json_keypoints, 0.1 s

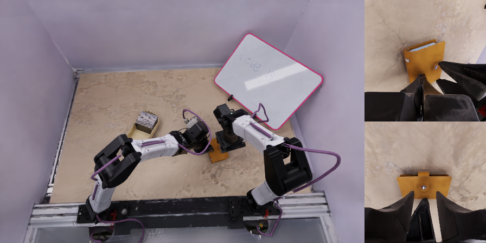R 251 -204 49, 4 -16 -99, -98 -21 -1, 42. L 248 -155 34, 33 -54 -78, 16 -78 60, 0. Camera -86 -27 938, 47 0 -88, -4 -100 -2
{"right": {"points": [245.4, -184.4, 166.9, 280.9, -197.7, 48.9, 220.1, -210.6, 48.4]}, "left": {"points": [208.8, -90.5, 127.4, 249.6, -162.7, 40.1, 246.4, -147.1, 28.0]}}

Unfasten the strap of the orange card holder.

{"right": {"points": [247.6, -187.1, 157.7, 283.6, -199.7, 39.8, 223.5, -212.8, 38.9]}, "left": {"points": [202.8, -85.3, 96.9, 245.0, -155.9, 8.9, 241.4, -140.2, -3.0]}}
